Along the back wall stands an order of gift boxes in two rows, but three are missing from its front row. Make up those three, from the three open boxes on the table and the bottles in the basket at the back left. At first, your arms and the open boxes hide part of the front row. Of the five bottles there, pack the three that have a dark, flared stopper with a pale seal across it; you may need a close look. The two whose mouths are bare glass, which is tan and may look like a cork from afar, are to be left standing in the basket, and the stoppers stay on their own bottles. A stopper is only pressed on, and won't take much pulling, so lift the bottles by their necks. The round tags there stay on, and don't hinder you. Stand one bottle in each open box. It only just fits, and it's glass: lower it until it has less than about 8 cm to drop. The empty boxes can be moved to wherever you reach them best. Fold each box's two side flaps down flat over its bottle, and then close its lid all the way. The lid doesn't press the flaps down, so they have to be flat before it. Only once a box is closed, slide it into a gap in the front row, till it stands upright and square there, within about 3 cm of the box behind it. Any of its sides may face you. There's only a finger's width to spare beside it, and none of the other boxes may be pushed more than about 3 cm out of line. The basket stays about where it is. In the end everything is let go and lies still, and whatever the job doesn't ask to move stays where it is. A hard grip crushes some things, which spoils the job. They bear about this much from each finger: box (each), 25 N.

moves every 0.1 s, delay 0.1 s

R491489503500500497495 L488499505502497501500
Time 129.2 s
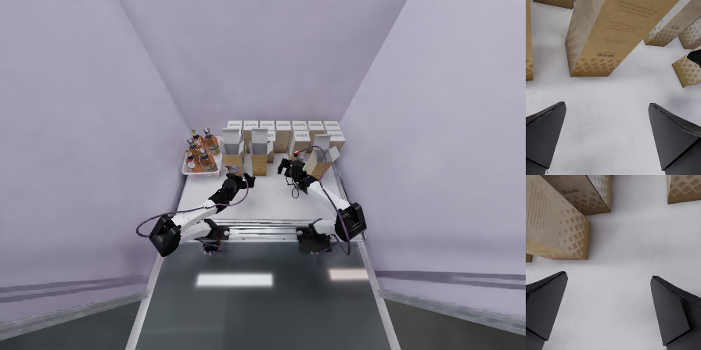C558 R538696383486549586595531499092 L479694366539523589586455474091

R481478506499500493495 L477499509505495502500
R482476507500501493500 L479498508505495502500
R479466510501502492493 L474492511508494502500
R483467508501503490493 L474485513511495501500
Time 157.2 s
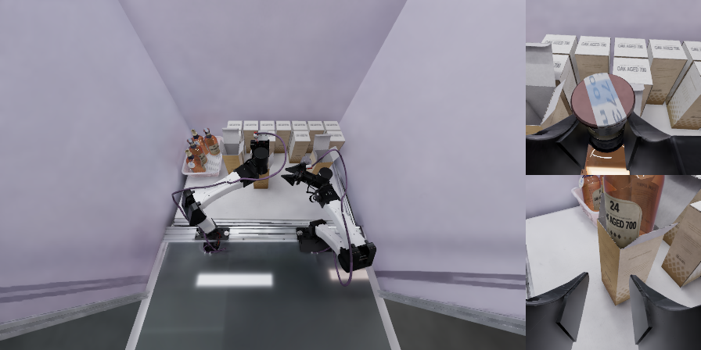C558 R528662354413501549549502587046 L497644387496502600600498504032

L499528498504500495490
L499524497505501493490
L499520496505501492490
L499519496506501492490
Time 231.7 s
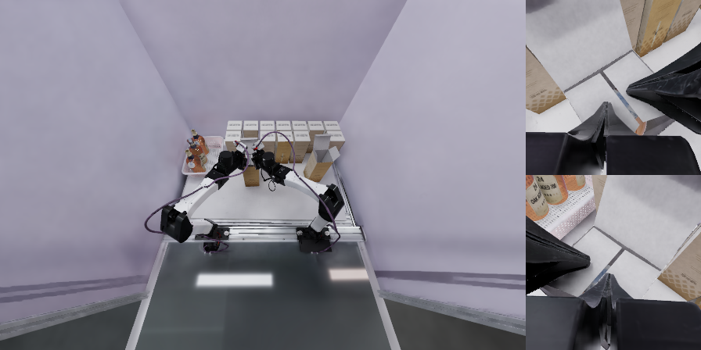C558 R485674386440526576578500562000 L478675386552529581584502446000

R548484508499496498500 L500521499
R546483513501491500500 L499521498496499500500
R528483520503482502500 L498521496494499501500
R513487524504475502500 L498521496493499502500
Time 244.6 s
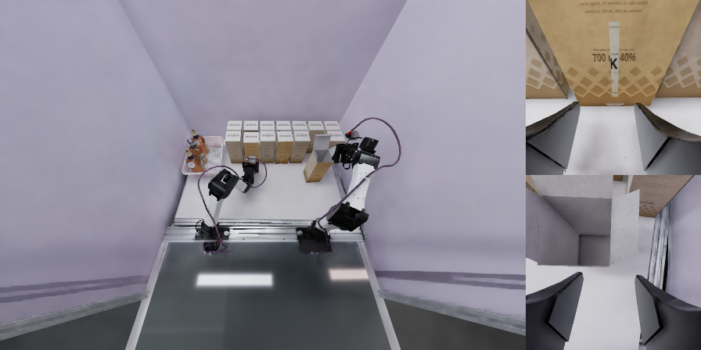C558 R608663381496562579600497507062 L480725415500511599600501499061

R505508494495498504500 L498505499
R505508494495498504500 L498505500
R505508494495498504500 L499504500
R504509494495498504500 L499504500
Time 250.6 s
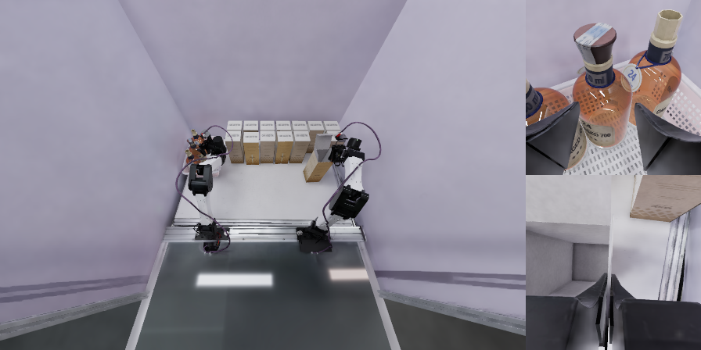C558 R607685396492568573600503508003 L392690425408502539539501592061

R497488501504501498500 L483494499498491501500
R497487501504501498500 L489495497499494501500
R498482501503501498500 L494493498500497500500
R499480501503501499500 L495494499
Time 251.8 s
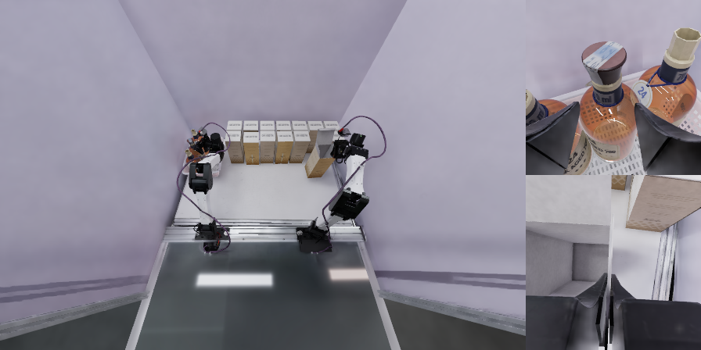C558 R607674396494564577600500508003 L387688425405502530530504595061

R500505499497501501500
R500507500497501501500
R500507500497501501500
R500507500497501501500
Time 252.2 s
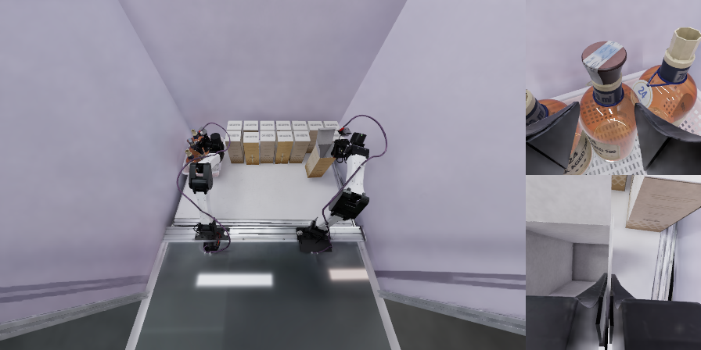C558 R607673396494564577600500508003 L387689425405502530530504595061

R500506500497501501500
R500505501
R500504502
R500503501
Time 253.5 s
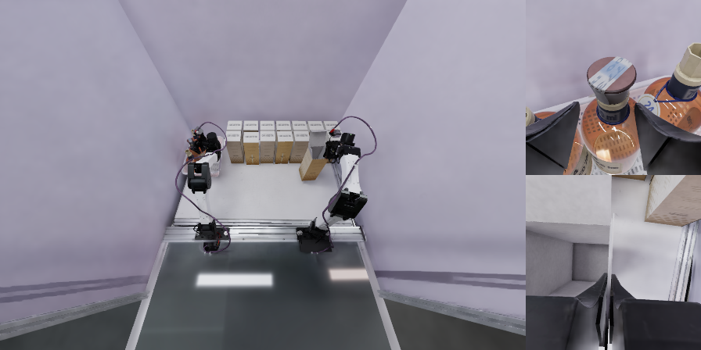C558 R595677395491569572599502510003 L380688426404501528528502596061

R464492494505506499500 L485509511499503500474
R465495495504506499500 L492507510499503500474
R465497496504506499500 L497507507499503500460
R465498496504506499500 L498507504498502500463
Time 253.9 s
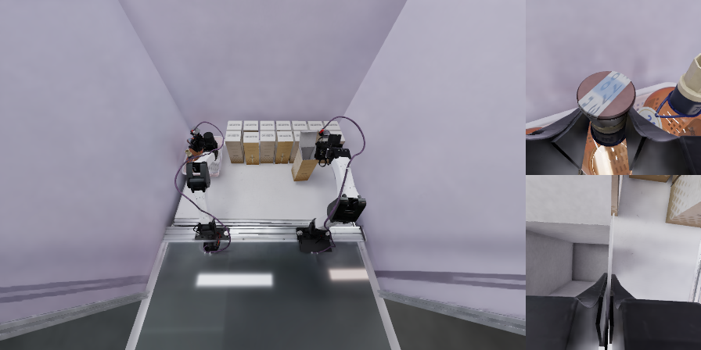C558 R580676394492568573600501510003 L376689428404501529529502596035

R466498495504507499500 L497507502498501500468
R466496496504507500500 L497507502498501500468
R467496496505507500500 L497507501498500500468
R467496496505507500500 L497506501
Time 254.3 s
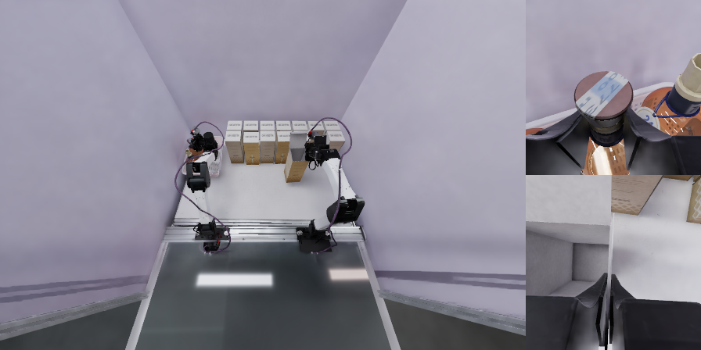C558 R564678392493569572600500509003 L376689429405501530530501595032

R467497496505507500500 L497506501
R467497497504507500500 L497506501
R467498498504508500500 L497506501
R467499500503508499500 L498506500
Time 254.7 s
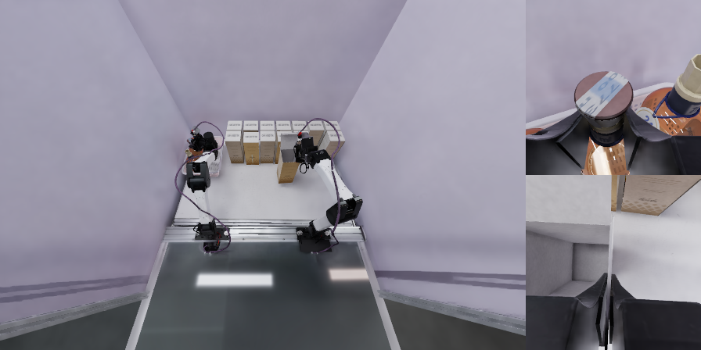C558 R552677390494568573600500509003 L376689429404501529529501596032

R466500502503508499500 L498506500
R466499502503508499500 L498506500
R470500500502508499500 L498506500
R475500499502508499500 L498506500
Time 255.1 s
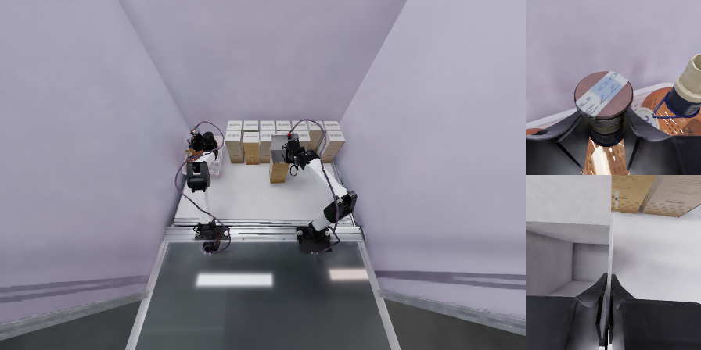C558 R538678389495567574600500507003 L376689429404501529529501596032

R482499500502507499500 L498506500
R491505501502507498500 L499506500
R497508502502506498500 L499506500
R501509503501506498500 L499506500
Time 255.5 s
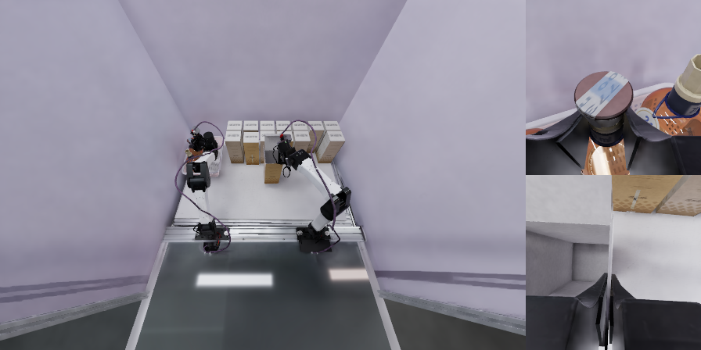C558 R529679388496567574600501505003 L376689429404501529529501596032

R503511503501505498500 L499506500
R504514504501504498500 L498506500
R505515504501503498500 L499506500
R505516504502503498500 L499506500
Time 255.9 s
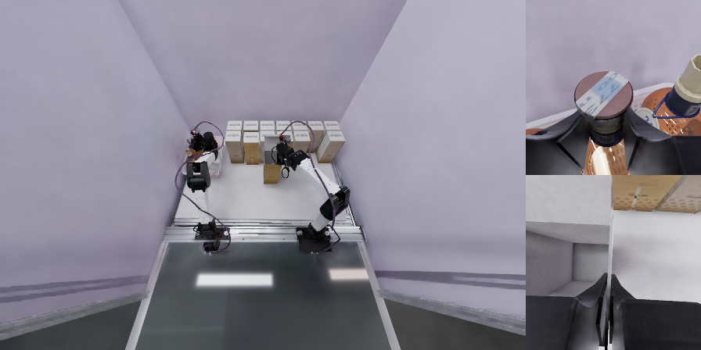C558 R529680388497567574600501503003 L376689429404501529529501596032

R504513504502503498500 L499506500
R504511505503503498500 L499506500
R504506505503503499500 L499506500
R504505505503503499500 L499506500
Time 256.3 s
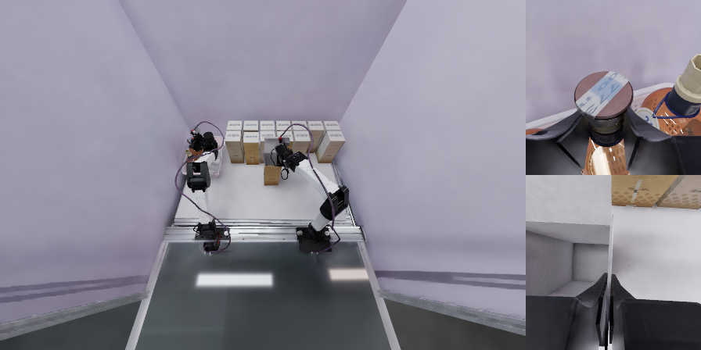C558 R529684388498568573600500503003 L376689429404501529529501596032

R504503504503503499500 L499506500
R505503504503503499500 L499506500
R505503503503503498500 L499506500
R505503503502502498500 L499506500
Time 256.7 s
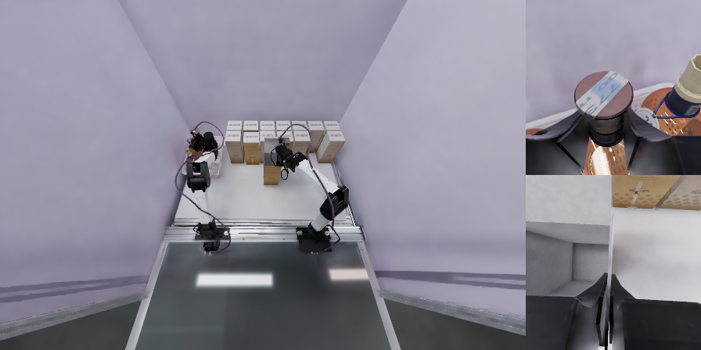C558 R529684388498567574600500502003 L376689429404501529529501596032

R505502502502502499500 L499506500
R504501501 L499506500
R503501499 L499506500
R503501498 L499506500
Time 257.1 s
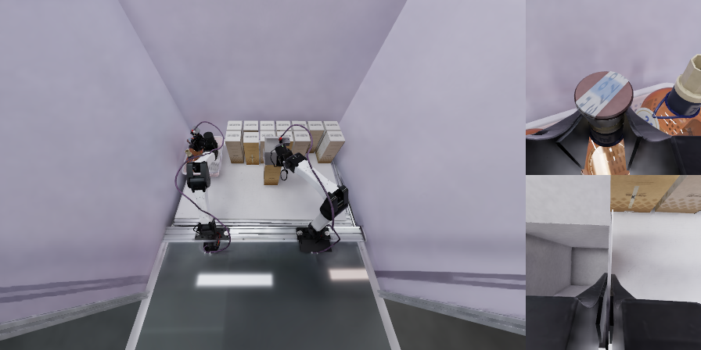C558 R529685390500565576600499500003 L376689429404501529529501596032

R503501497 L499506500
R502501497 L498506500
R502501497 L499506500
R502501497 L499506500
R502501497 L499506500
R502501497 L499506500
R502501498 L499506500
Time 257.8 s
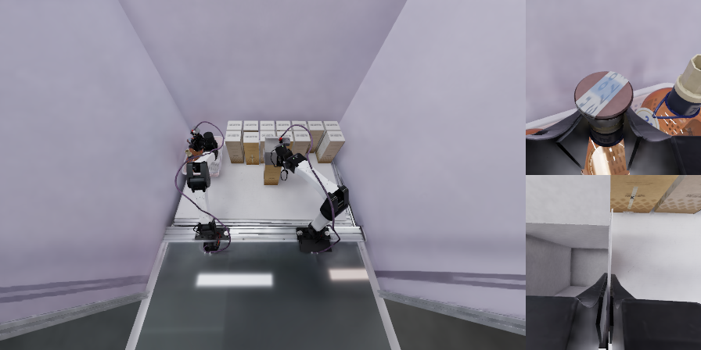C558 R530685389500565576600499500003 L376689429404501529529501596032

R501501498 L499506500
L499506500
L499506500
R500501499499500500511 L499498501502501500490
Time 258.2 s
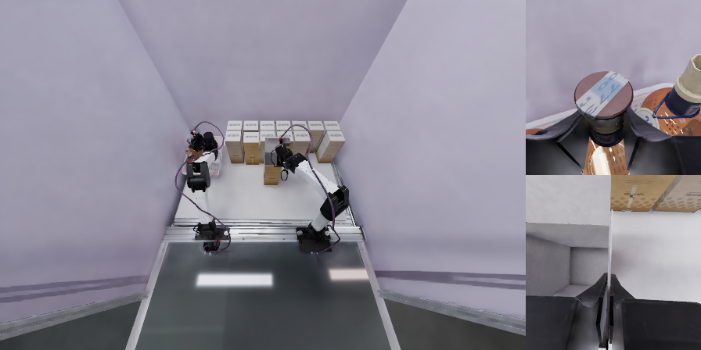C558 R530685389501565576600499500003 L376689429404501529529501596032

R500501499500500500511 L498490501506501501490
R500496500500500500520 L499482502511501501490
R499491501501500500512 L499474502515501501490
R500475500501500501508 L499475501514501501490
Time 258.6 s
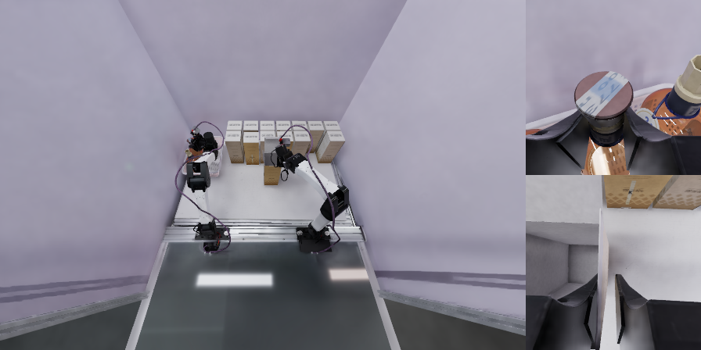C558 R530686388501567575600498500019 L376689429404501529529501596032

R500459500 L499475501514501501490
R499454501 L499475501514501501490
R509459501 L500475501514501501490
R520473499 L500475501514501500490
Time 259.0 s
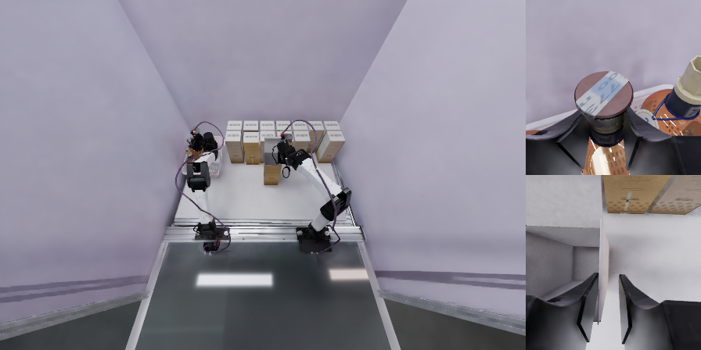C558 R531674388500565576600500500023 L375689429404500529529501596032

R529482496 L500475501514501500490
R535477495 L500476501513501500490
R532469487503495500500 L500476501513501500490
R528464479506492501500 L500476501513501500490
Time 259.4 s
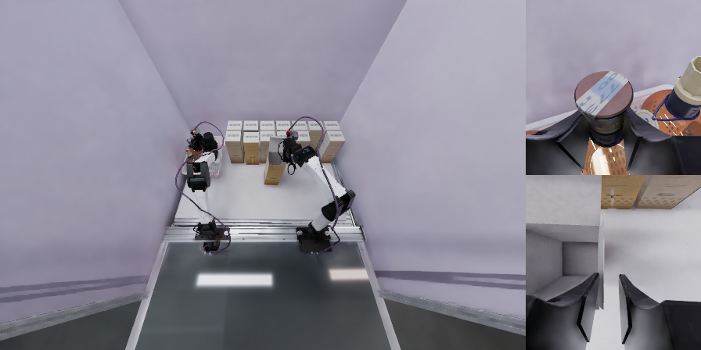C558 R539671386503568573600498498023 L375689429404500529529501596032

R517471480511485502500 L500477501513501500490
R509484483513480502500 L501477501512501500490
R501494492513479501507 L510465502510501500490
R493493503514479503507 L518453502508501500490
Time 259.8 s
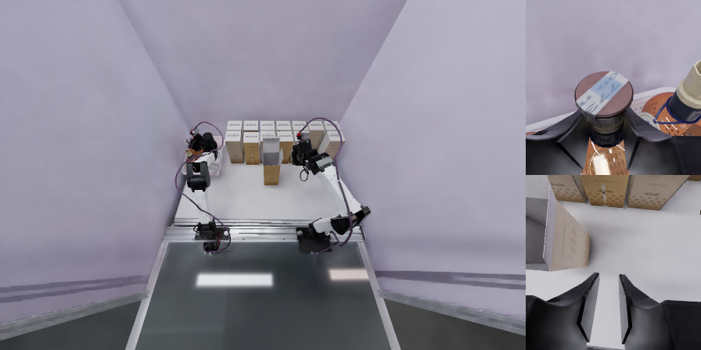C558 R548664376494563578600499508024 L375689429404500529529500596032

R488488510516480504505 L525441502506501499490
R488488510516480505500 L533429502506501499490
R489486510514485504500 L529430500506501500490
R489483511512489504500 L528431499508501501490
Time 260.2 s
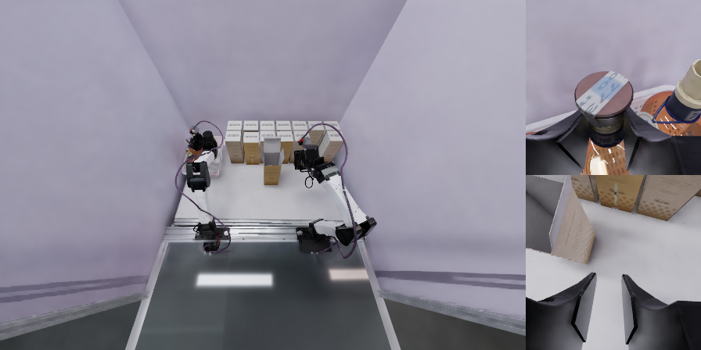C558 R549667374481557580597500524030 L375688430404502528528502596032

R488483513510493503500 L524433497511501501490
R491487511510491504500 L529421497511500501490
R493490510509493503500 L528420496511500502490
R494490509508494503500 L527420496511500502490
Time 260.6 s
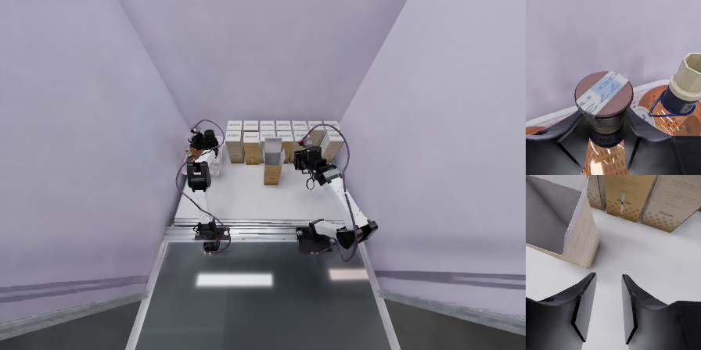C558 R548665374475553581595500530030 L378688430404504529529504596032

R493486510508495502500 L523426494512500502490
R493486511507496502500 L518430492511499502490
R494489511506497502500 L514430491512499502490
R494489511506497502500 L514429491513498502490
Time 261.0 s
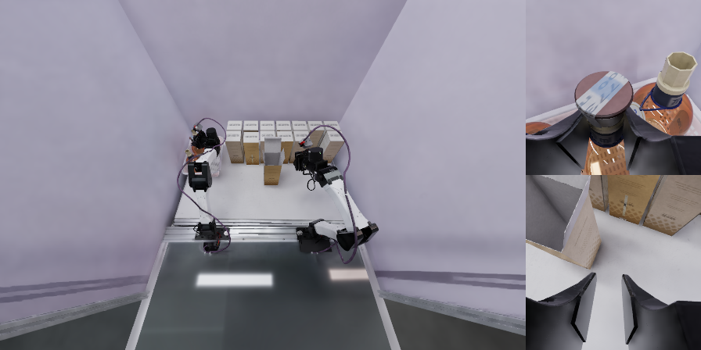C558 R547665373472551581595500533030 L381686432405504530530505595032

R496490508508494503500 L521419492512499502490
R497493506507495502506 L519424491512499502490
R499497500508491503506 L522423490510499501490
R498497495509488504505 L522429488507499500490
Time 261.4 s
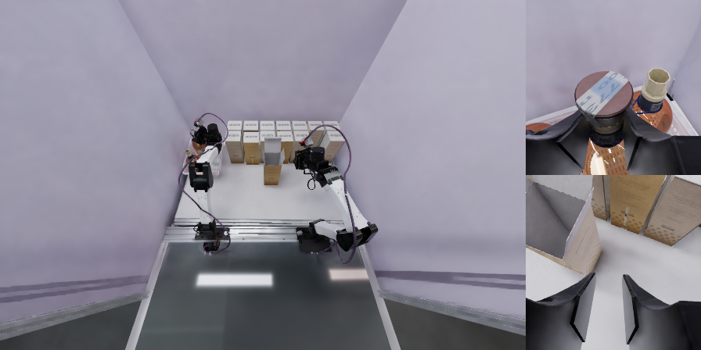C558 R547664375468546583593500536033 L386675433405501531531500595032

R499496492510486505500 L521435488502497500490
R497494490512484506500 L523444484499499500490
R494493490513481507500 L526452481496501501490
R493495491511482506500 L525465482494503501490
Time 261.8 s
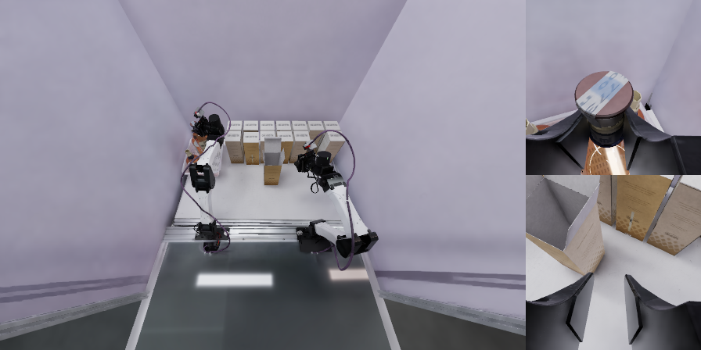C558 R549665373458538582589501545035 L394656433405499532532491594032

R493495489512479507507 L527471476494507502490
R492494487513477509507 L528469471497511502490
R492495489510481507505 L518471472499509501490
R491493486510479508500 L520470469501511501490
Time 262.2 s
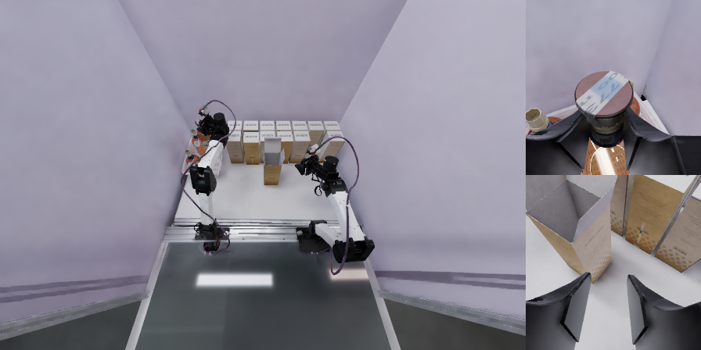C558 R551665370444527579582502557041 L404651429408500540540495592032

R489490485511476509500 L522473472503513501490
R492494482511473510506 L529483472501516501490
R495495481510473511507 L533488472500517502490
R491492480510472511507 L538488476500519502490
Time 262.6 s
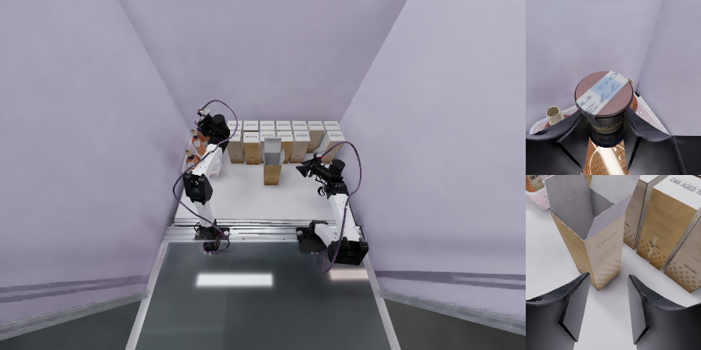C558 R551665368430514570571502571045 L411642418413499549549492587032

R490491480508473511500 L540489478501520502490
R490494484504479508500 L538489478501519501490
R492496489501486505500 L537491479501519501490
R494497492499492503500 L536493479501518501490
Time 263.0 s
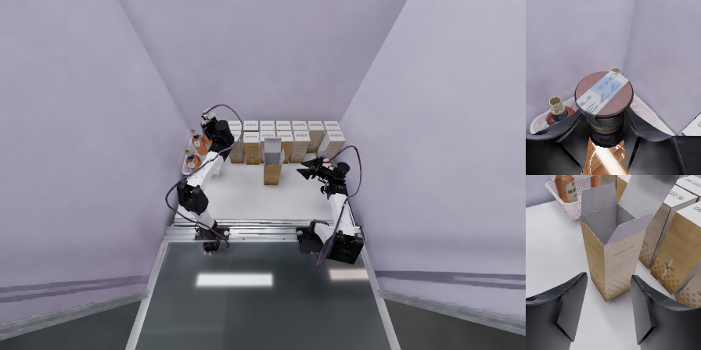C558 R550662364416501555555499584049 L423637409423497563563491577032

R496501495497495502500 L537496479500518502490
R498504498496498502500 L538500480499518502490
R499506499495499502500 L540502481498518503490
R500506501495500502500 L541503483497518503490
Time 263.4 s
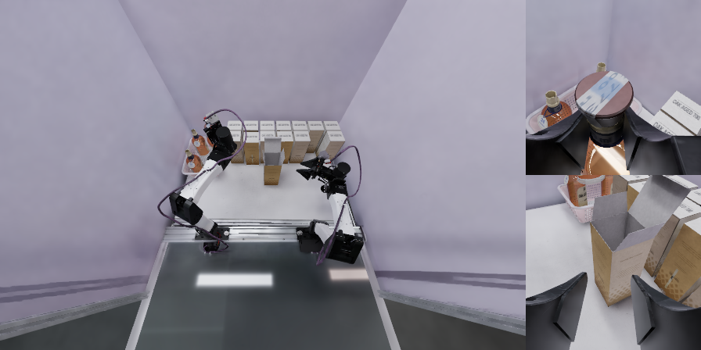C558 R549661362413499550550498587049 L434631398434496575575487565032

R500506501495500501500 L542504484497517503490
R501504502497500501500 L543505484497517503490
R500502501 L543507484497517503490
L544508485497517504490
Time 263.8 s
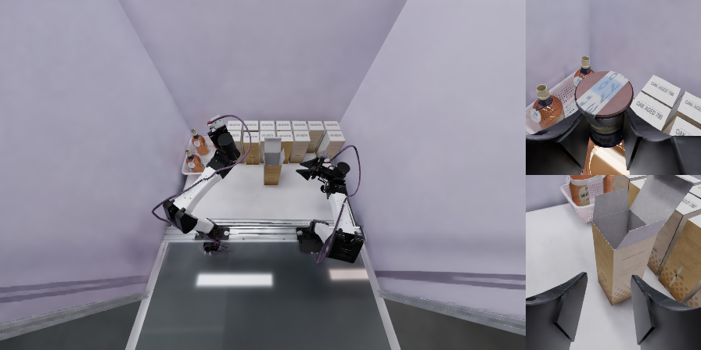C558 R549662362413500550550501587049 L444628390445495583583486554032

L544509485497516504490
L544509486497516504490
L545510485496515504490
L546511485496515504490
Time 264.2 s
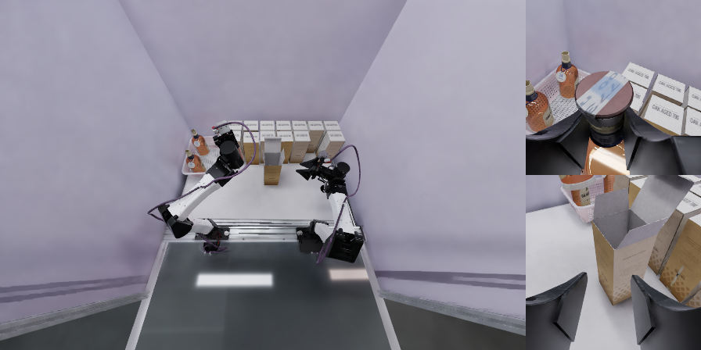C558 R549662362413500550550502587049 L455625381459495591591485540032

L546510485496514505490
L546509485497513504490
L546506485498512503490
L545504485498512503490
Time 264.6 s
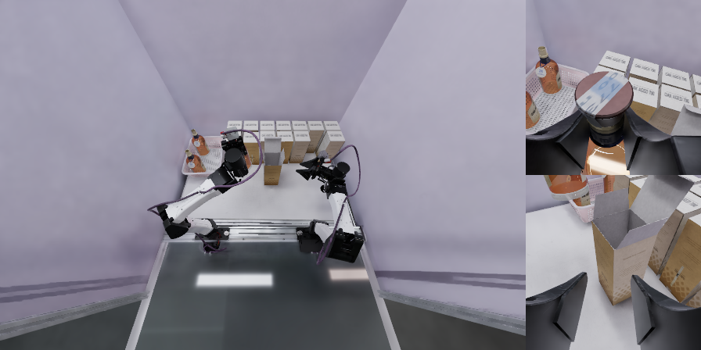C558 R549662362413500550550502587049 L468625374474496596596488525032

L545502485498512504490
L546500486498511504490
L548499487498511504490
L552501490498511505490
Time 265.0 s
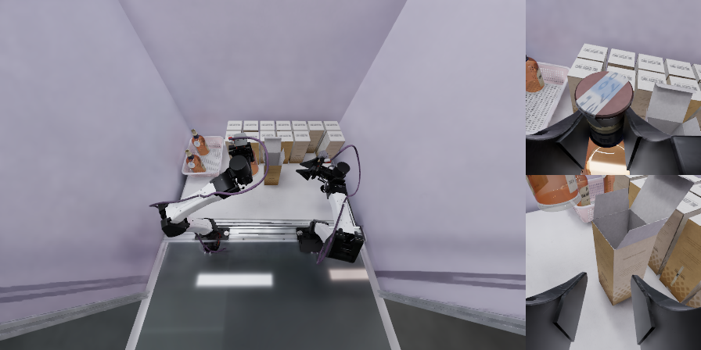C558 R549662362413500550550502587049 L479624366487496599598488512032

L558505493498512507490
L563510496498512509490
L565513498498512510490
L553513501498510509490
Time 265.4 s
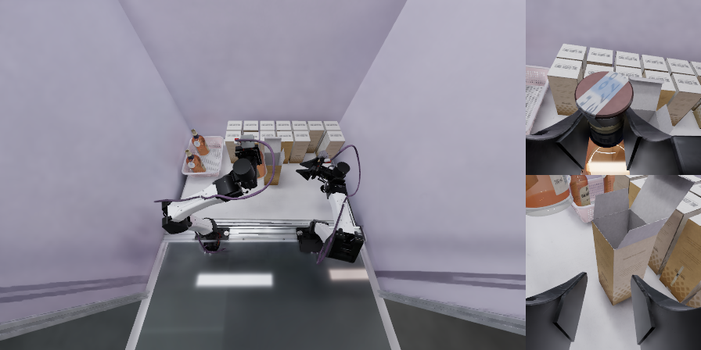C558 R549662362413500550550502587049 L491620359499496600599488500032

L549511503498509508490
L545509504499509507490
L545508505499509506490
L545510504499509505490
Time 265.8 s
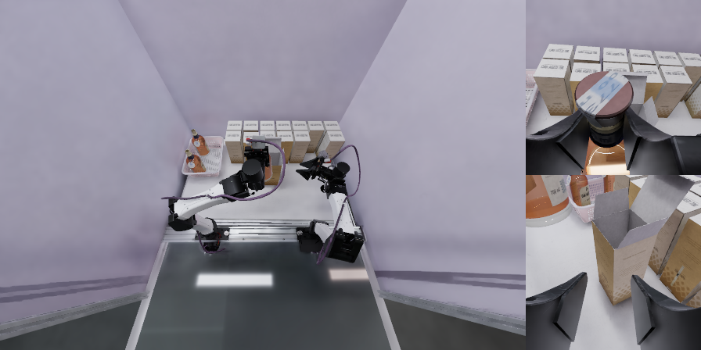C558 R549662362413500550550502587049 L498618358504496600599490495032

L545512505499510506490
L543514505499509506490
L540515506499508506490
L537514506499507505490
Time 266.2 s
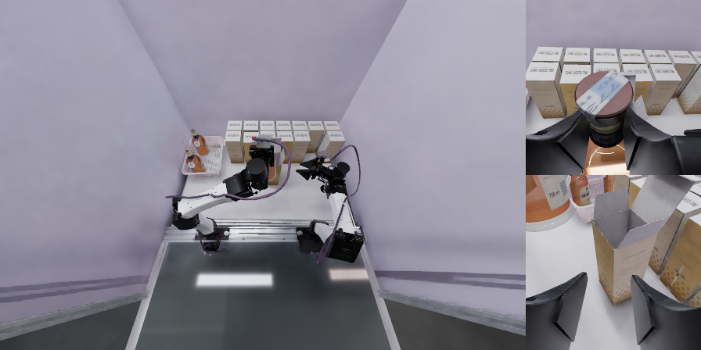C558 R549662362413500550550502587049 L504618358509496599599492490032

L536513506499507505490
L535512505499507504490
L534512505499506504490
L531513505499505503490
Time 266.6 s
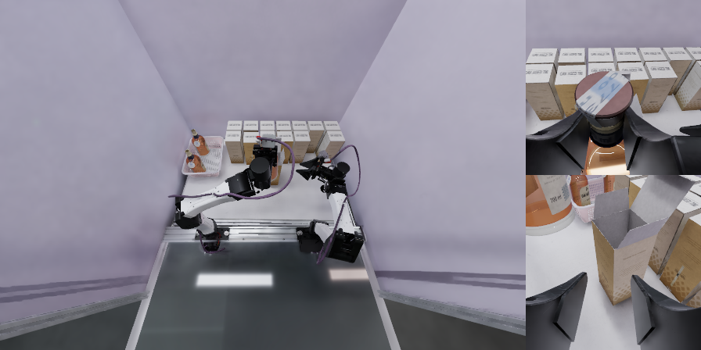C558 R549662362413500550550502587049 L507618358513497599599494487032

L529514505499504503490
L527515505499504503490
L525514505499503503490
L524513505499503503490
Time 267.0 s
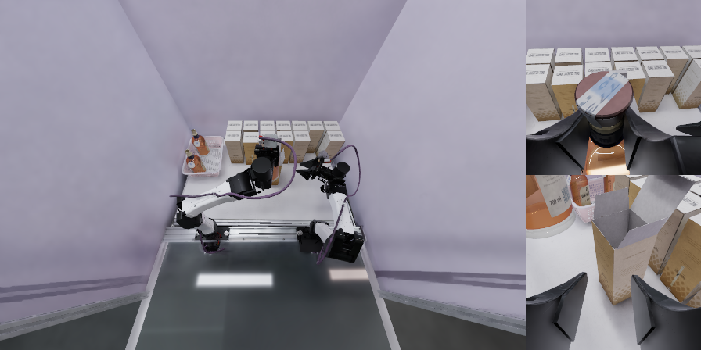C558 R549662362413500550550502587049 L508618358514497599599494486032

L524513506499503503490
L523513505499503502490
L517511504500503502490
L508506502
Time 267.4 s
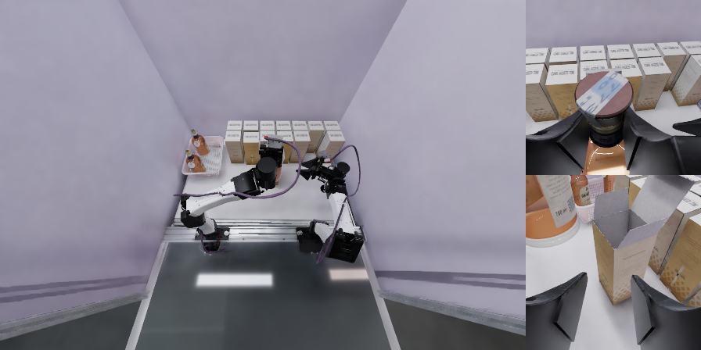C558 R549662362413500550550502587049 L513621359516498599599496484032

hold
L493496500
L492496500501497499490
L492496500501497499490
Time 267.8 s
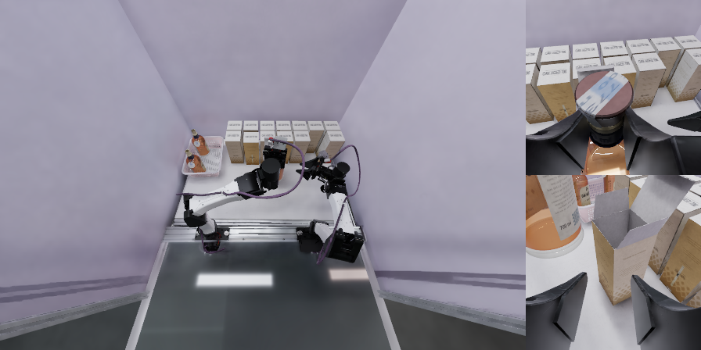C558 R549662362413500550550502587049 L516622359519499598598497481032

L492497500
L493497500
L494497500
L494496499
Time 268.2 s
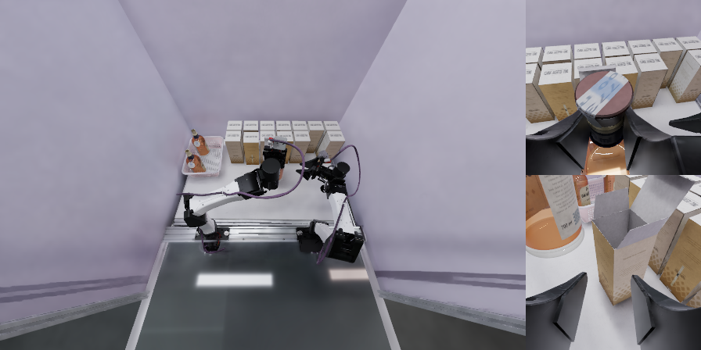C558 R549662362413500550550502587049 L516623359517499598598498483032

L495494499
L496493499
L497493499
L498494499
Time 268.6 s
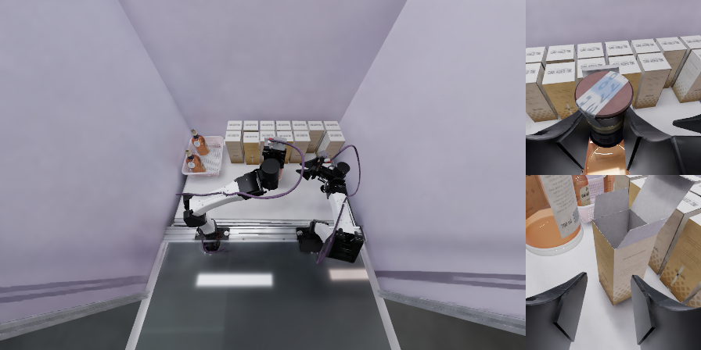C558 R549662362413500550550502587049 L515622359516499599599498484032

L500496500
L501498500
L502499500
L502499500
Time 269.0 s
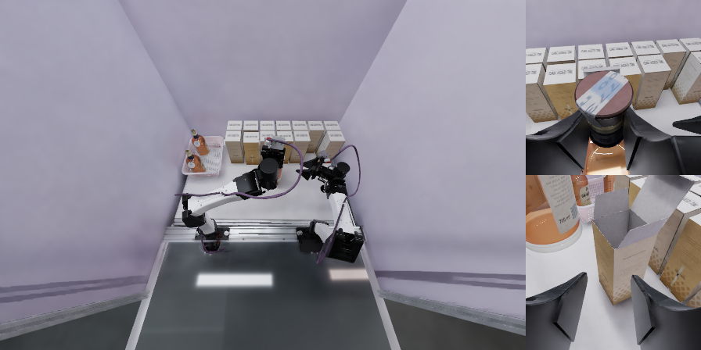C558 R549662362413500550550502587049 L514622359516498599599498484032

L502499500
L502499500
L502499500
L502499500
L502499500
L502499500
L502499500
L501497512501498496490
L501495523503496494490
L500496534504494493490
L501498543504493493490
L504503548504492494490
L509507548504493496490
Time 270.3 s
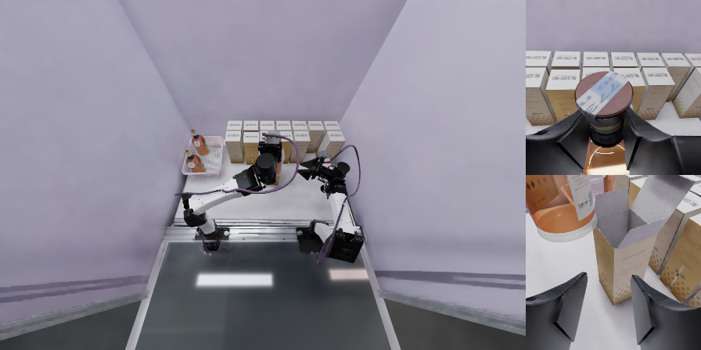C558 R549662362413500550550502587049 L510620366509495599599492491032

L511505546504494495490
L510498544506495493490
L507494541507496491490
L504492538507497491490
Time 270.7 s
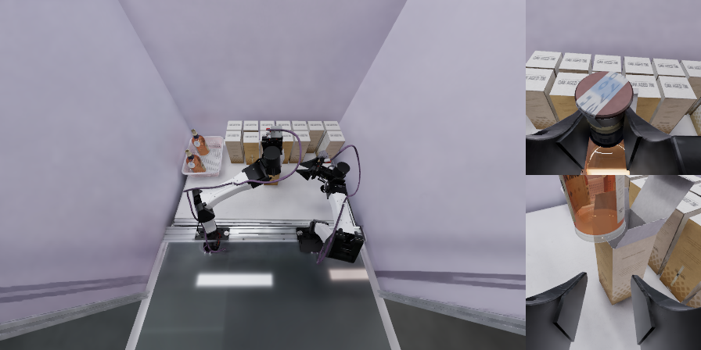C558 R549662362413500550550502587049 L511626380498494600600493501032

L504496527506499493490
L505500518505501495490
L506500508504503496490
L507502503503504497490
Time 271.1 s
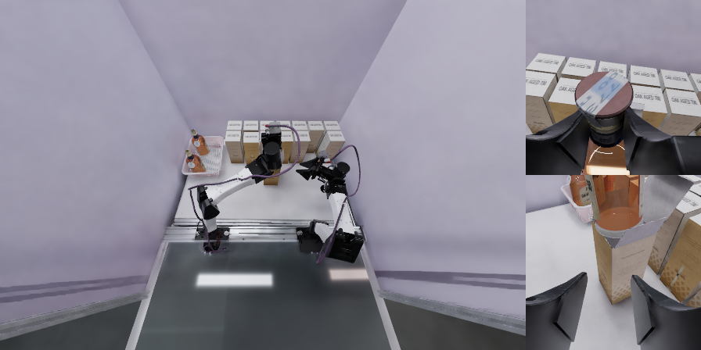C558 R549662362413500550550502587049 L510626387492492599599489507032

L505504500502504498490
L503502498502504498490
L501499496502504497490
L498495495503504496490
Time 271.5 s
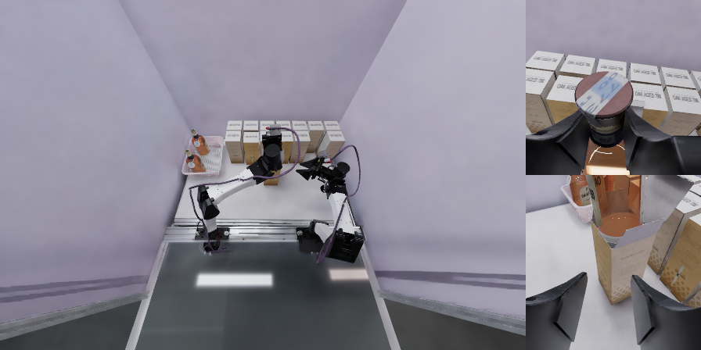C558 R549662362413500550550502587049 L511630387492492599599491507032

L497497496502504497490
L497500497501504498490
L501500501499504499490
L505500505498504500490
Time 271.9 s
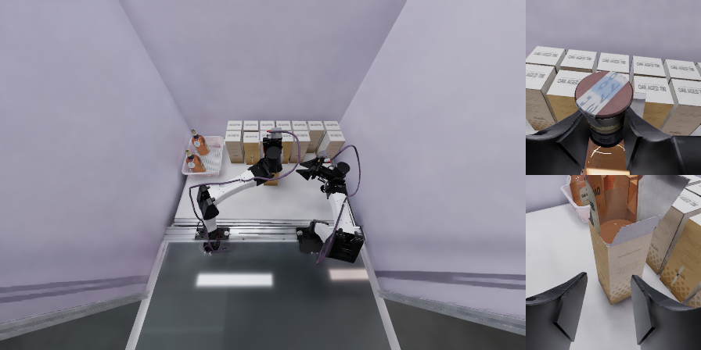C558 R549662362413500550550502587049 L511635387492494600600494507032

L508500507497504501490
L512501508497504502490
L513502510497504502490
L513504510497504501490
